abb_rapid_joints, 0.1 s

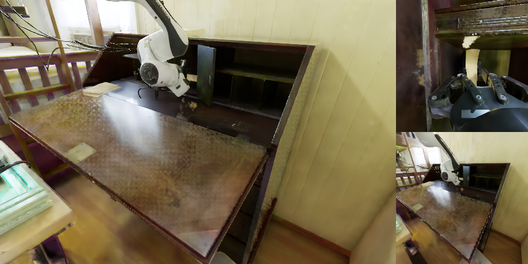R joints -9 42 -7 -104 145 129 -65, 781 -122 71, 95 20 -23, 22 3 97, 42. Camera 2 -688 289, 73 48 -48, 56 -83 2
MoveAbsJ [-8.8,42.0,-7.0,-104.2,144.6,129.4,-65.4], vmax, fine, tool0;
g_MoveTo 41.7;

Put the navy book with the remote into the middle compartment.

MoveAbsJ [-7.7,43.6,-6.7,-99.5,138.8,140.1,-56.2], vmax, fine, tool0;
g_MoveTo 46.5;
